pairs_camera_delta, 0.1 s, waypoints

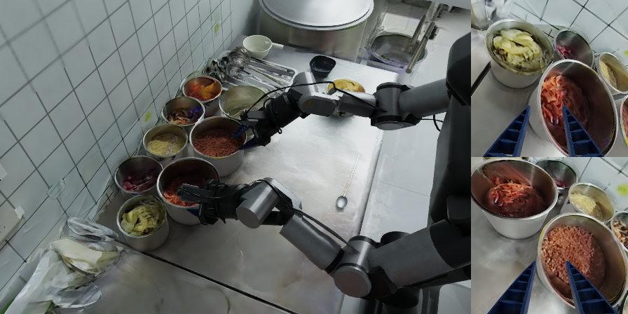R 10 -48 1278, -72 50 47, -34 -86 39, 41. L -125 130 1131, -70 9 71, 13 -96 25, 41. Camera 1109, 0 -64 -76

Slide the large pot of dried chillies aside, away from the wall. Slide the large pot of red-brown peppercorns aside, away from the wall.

R: position x=-16 y=+17 z=+9 rotation rx=+0.0 ry=+0.0 rz=-0.1 grip=-1 | L: position x=-21 y=+10 z=+23 rotation rx=+0.0 ry=+0.0 rz=+0.0 grip=-1
